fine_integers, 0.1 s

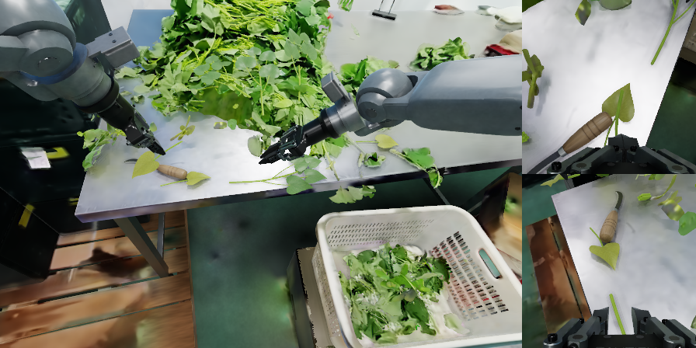R 520 -23 92, 6 74 -67, 96 -23 -17, 24. L 495 202 143, 20 -28 -94, -88 -48 -4, 1. Camera 105 41 556, 62 -10 -78, -7 -100 7
52010,-2347,9246,-19535,-14318,-6976,2398,49519,20222,14258,25424,-15161,4899,88

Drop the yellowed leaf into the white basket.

51819,-3028,11124,-19599,-12322,-7633,3522,49903,17810,15322,25510,-14586,5512,40
